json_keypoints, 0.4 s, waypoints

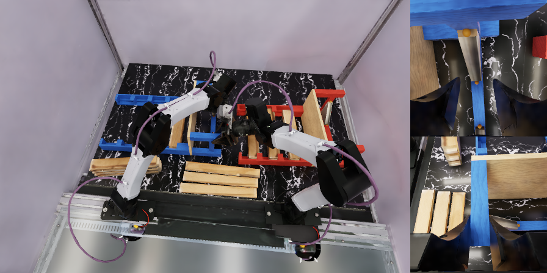R 246 -16 144, 4 93 -36, 100 -5 -1, 23. L 433 -15 76, 61 -3 -79, -10 -99 -4, 46. Camera -193 -1 899, 51 3 -86, 3 -100 -1
{"right": {"points": [241.0, -127.8, 187.1, 224.0, -14.7, 144.7, 267.4, -16.7, 144.1]}, "left": {"points": [360.0, -11.8, 170.8, 429.8, -48.1, 74.4, 436.3, 17.6, 77.0]}}

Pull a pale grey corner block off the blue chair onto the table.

{"right": {"points": [241.2, -127.9, 187.0, 235.8, -15.3, 144.6, 255.8, -16.3, 144.3]}, "left": {"points": [380.9, -12.7, 154.8, 457.7, -48.7, 63.6, 461.5, 17.3, 64.8]}}
